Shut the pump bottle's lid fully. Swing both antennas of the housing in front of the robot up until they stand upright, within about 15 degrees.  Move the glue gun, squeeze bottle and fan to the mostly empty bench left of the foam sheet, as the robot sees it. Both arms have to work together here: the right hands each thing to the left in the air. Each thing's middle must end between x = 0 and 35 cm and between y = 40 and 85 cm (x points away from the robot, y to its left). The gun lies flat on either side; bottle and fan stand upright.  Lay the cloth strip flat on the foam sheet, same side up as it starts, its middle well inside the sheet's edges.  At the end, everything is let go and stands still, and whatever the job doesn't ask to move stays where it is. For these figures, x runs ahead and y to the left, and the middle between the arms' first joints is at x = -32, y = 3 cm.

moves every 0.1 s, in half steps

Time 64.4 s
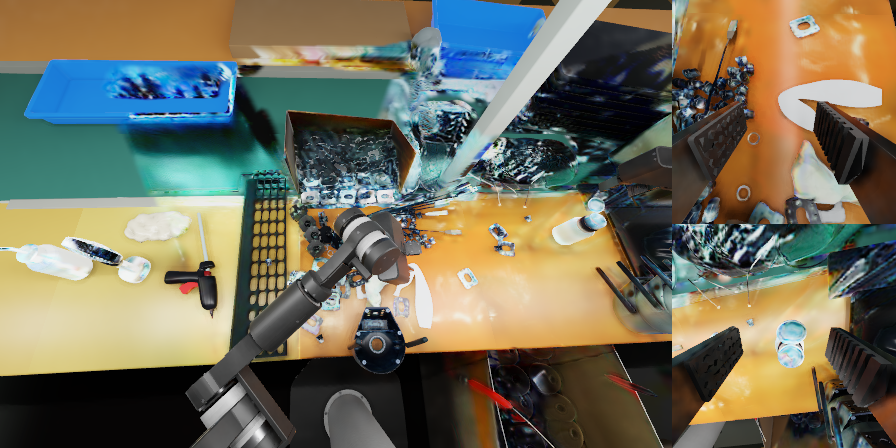C567 R681634332502599514599500487066e702582241 L556661294557582503505500400051e462628229

hold
hold
R504508506497500501488 L508516502500500500489
R506516514493500501488 L519530503500500500489
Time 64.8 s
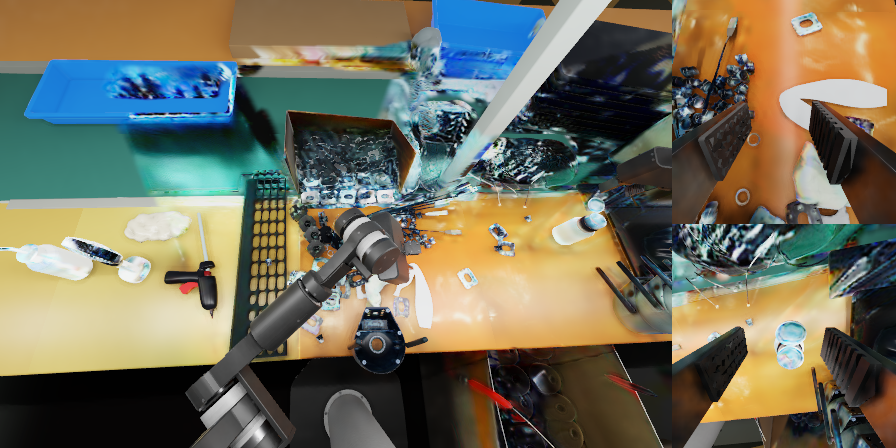C567 R682636332502599512599500487057e701582242 L557663295557582503506499400043e462628229

R506518519493500501478 L528544502500500500485e489490519
R503516521492500503482 L537554502500500500488e485484526
R504518520490500502477 L528556507501500503493
R503516521492500503481 L528550502
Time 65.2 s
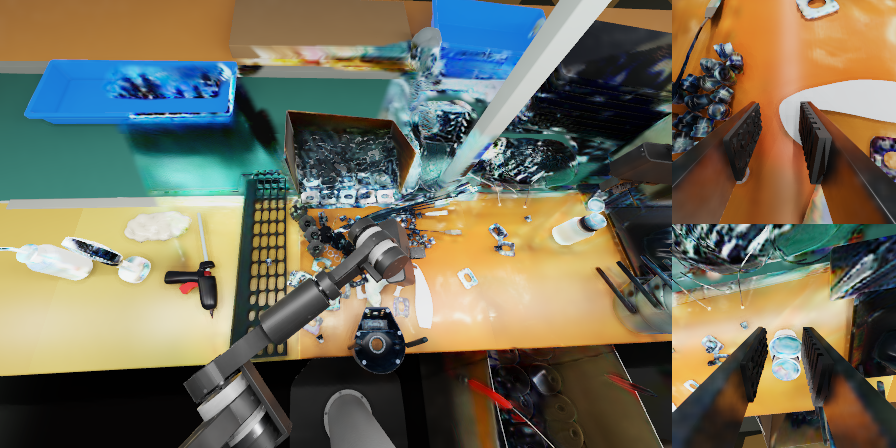C567 R684640336501600506599500487024e695581248 L564674296558582503506500400028e462625232

R502518519493500501480 L523536498e497484519
R502520514493500501485 L516522499e489482523
R499528511495498502490 L505520503
R498538508497500501495 L506516501
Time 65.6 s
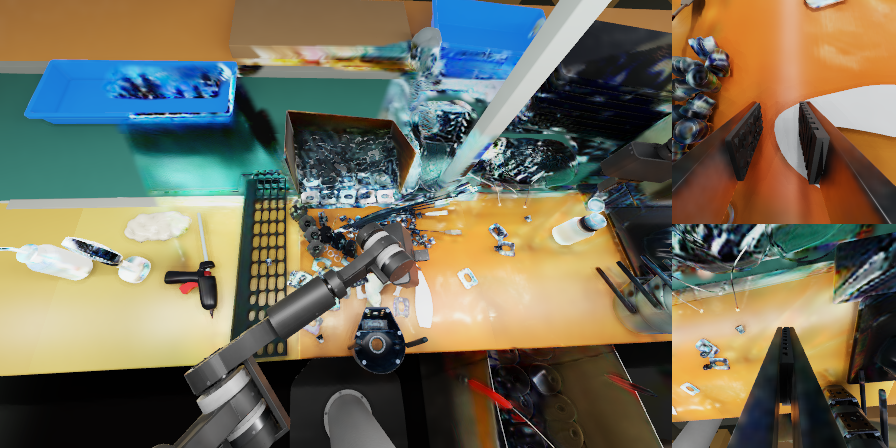C567 R685646339500600501599500488000e689580253 L567679296558582503506500400027e462623235

R497548501 L505508498
R498556495 Le489492513
R500552491 Le486490515
R500544491 L495504502
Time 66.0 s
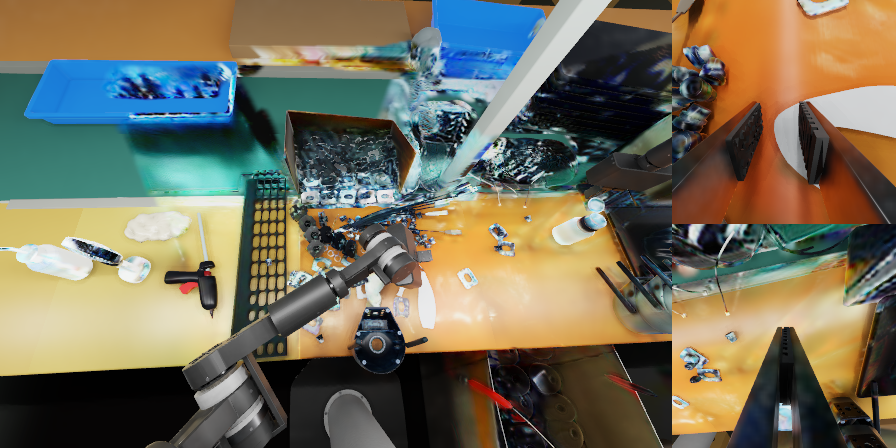C567 R685655339501600501599500487000e688584252 L569679295558581503506499400027e462622236

R500524496 L496502503500500500473
R499508497 L497502501500500500473
L500500500500500500489
L500500500500500500490
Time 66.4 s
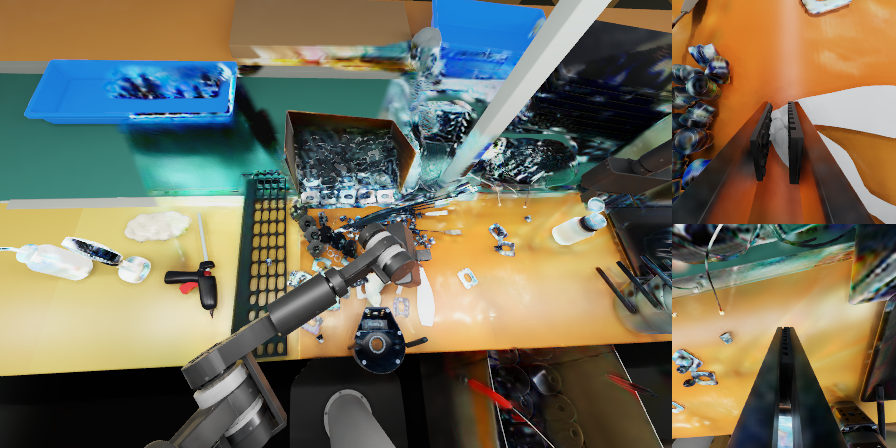C567 R685658338501600501599499487000e688585252 L569679296558581503506500400011e462621236

L500500500500500500490
hold
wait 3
R499486493 L501480494
R498472486 L501458489
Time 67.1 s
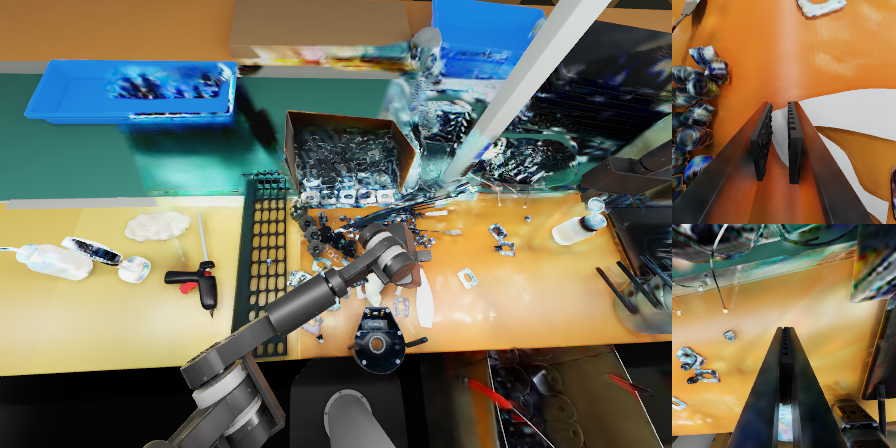C567 R684656337500600501599500487000e689585251 L568676295558582503506499400011e461621237

R502470483 L502428483
R503472481 L502408479
R502468479 L495400478
R501464476 L488396479
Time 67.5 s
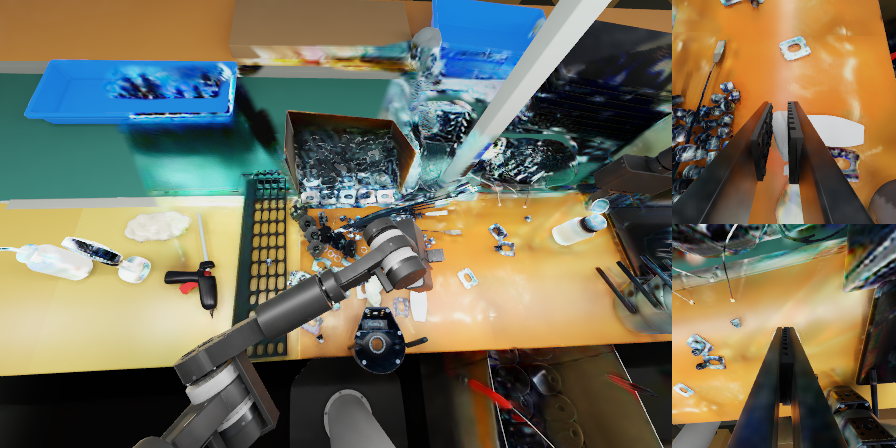C567 R683649333500600501599500487000e694584248 L567658290557582502506499400011e458620239

R502470474 L477392478
R501478471 L468388475
R501488467 L456396472498502499490
R502496465 L450404471496502498490
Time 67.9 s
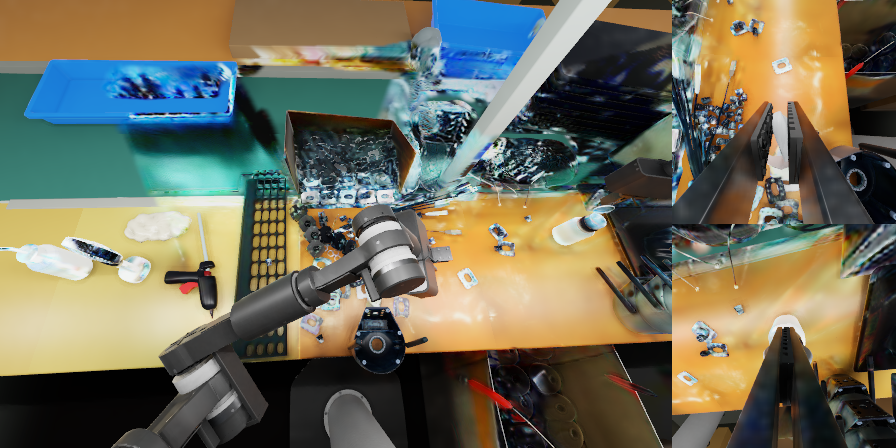C567 R682645327500600501599500487000e699584243 L559636283557582501505497400011e453618242

R502506465 L431426468489502495490
R501514467503500499500 L413444464481504493490
R502522474507500499500 L391468460473506491490e407508503
R503528479508500497500 L378486458468508489490e394516493
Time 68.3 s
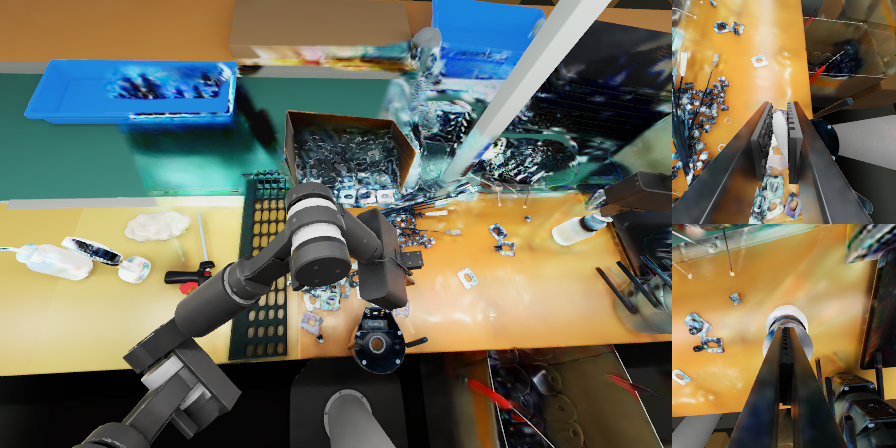C567 R682648321500600505599500487000e704586237 L539625274562577483499480402010e439619243

R503524484e511520477 L362502459466508492490
R503520490503500499500e505518485 L367502457464508491490
R500516496 L372506457466506492490
R501514494 L372506457469504491490
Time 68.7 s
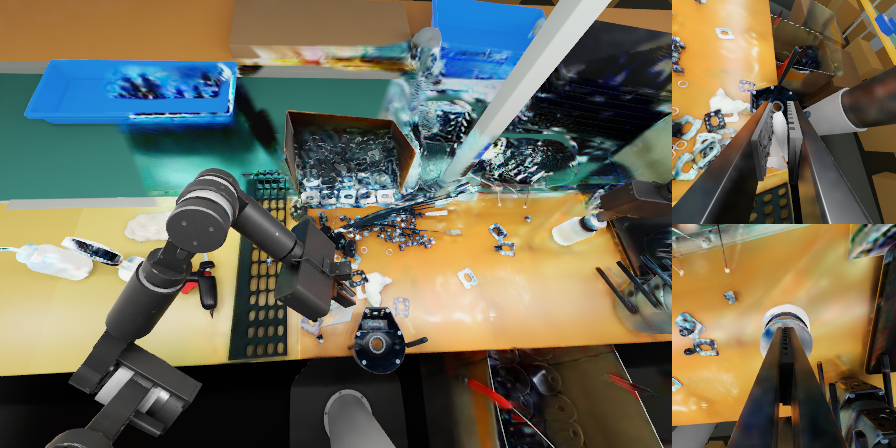C567 R682650320501600508599500487000e706589233 L512624263565565460490456411010e420624237

R501488498 L375508454470506492490
R501462498 L375510454472506493490
R498458508498500499514 L367514448474504494491e424524436
R498462517497500501512 L359518442476504495491e420524427
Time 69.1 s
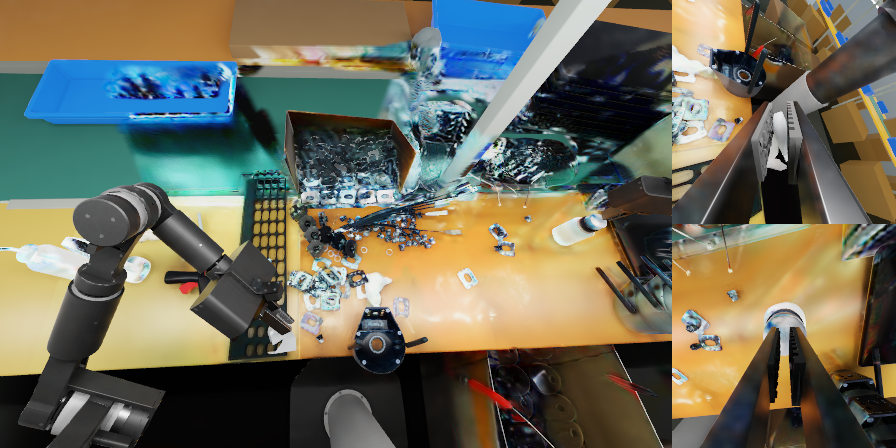C567 R682645320501600506599500487010e705587235 L484626252565552444482439423010e403628225

R492468525495500502521 L364520440480502495491
R490474529493500501516 L370524443483500498491
R487474531492500503522 L387526454487500498491
R490474530492500503518 L404526469495500497491
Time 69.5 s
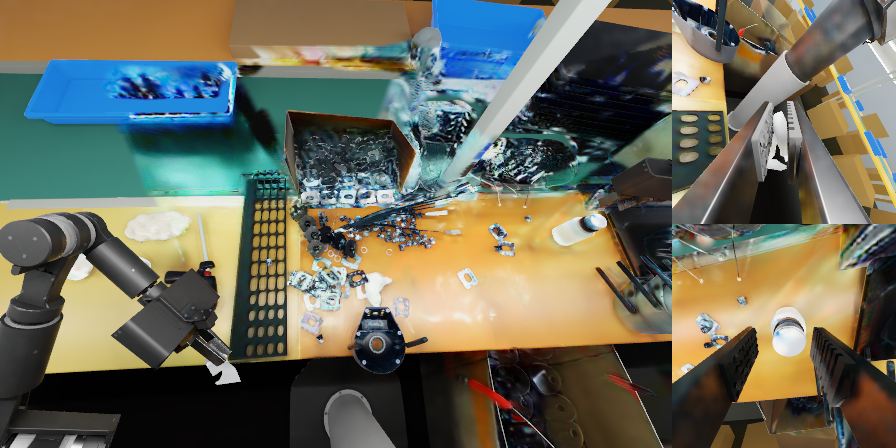C567 R681641324500600500599500487041e700584242 L461630242565544438478433429010e388630212

R489474532492500503523 L441528507504498495491
R487472531492500503518 L473532538513496495491
R488474530493500501520 L493530559521494494491
R489476528493500501515 L505532572526494493491
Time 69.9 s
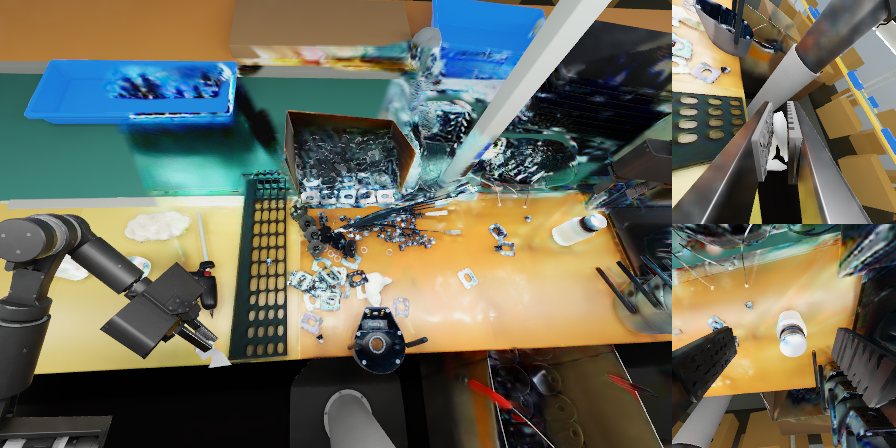C567 R680635331500600493599500487077e691578252 L452638249569547445477442422010e386630209

R489484517 L510534576530494493491
R492492507 L510534576535492493491e532510511
L510534570536494495491e530512506
L515532565533494496491
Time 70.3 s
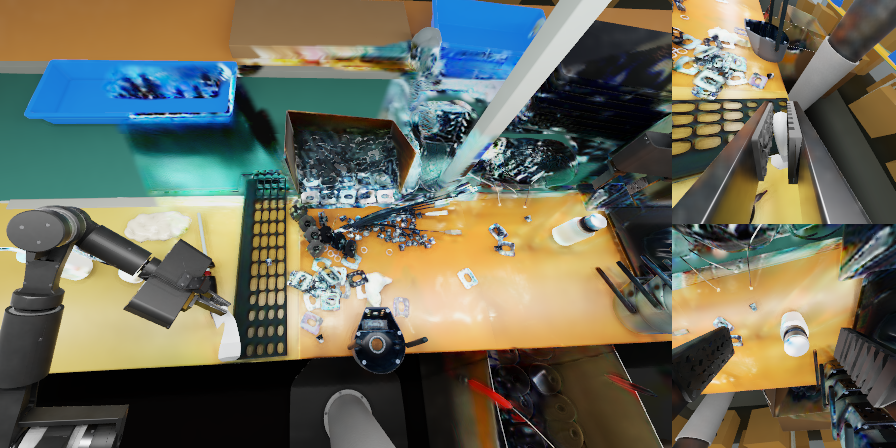C567 R679634333499600492599500487080e688576254 L454645263573556460479463409010e391632212

L520542563530496502491
L526552562530498506491
L534552548526498511491
L541552538522498513491
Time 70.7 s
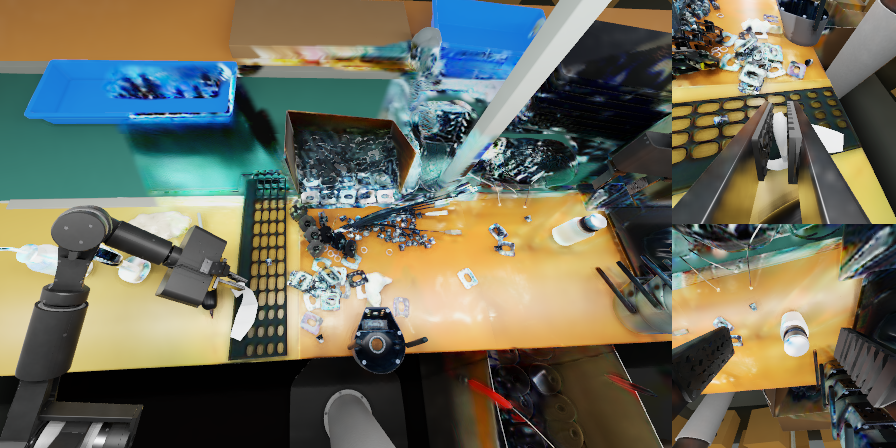C567 R679634333499600492599500487080e688576254 L460657278570568479484486402010e396634213

L543552530521500517491
L542552523518500518491
L536550522516500517491
L531550518514500518491
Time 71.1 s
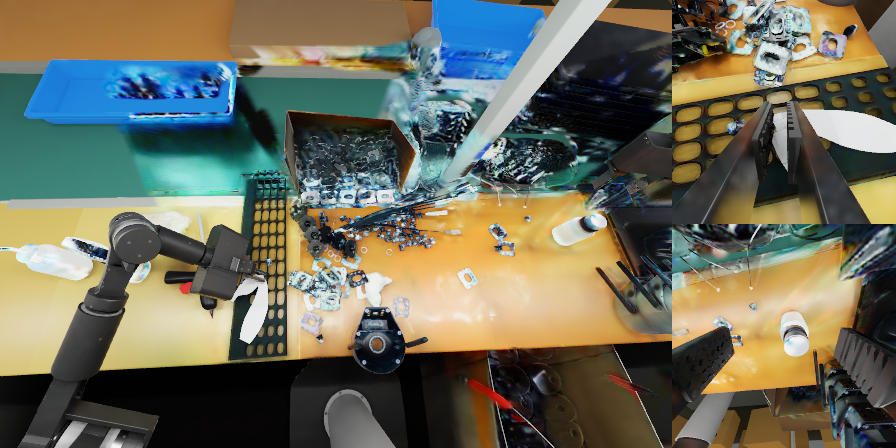C567 R679634333499600492599500487080e688576254 L467668284560579490486498401010e401636213

L522538513508500511491
L514528507503500504491
L507526508
L507524508
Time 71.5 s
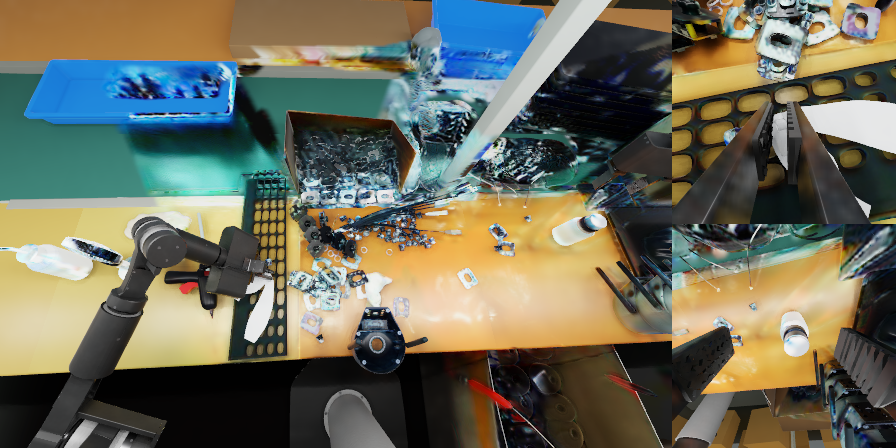C567 R679634333499600492599500487080e688576255 L470674287557582492486500401010e404637213

L505512504500500500514e513506500
L502500501500500500514
L503494499501500498511
L501492498500500500505
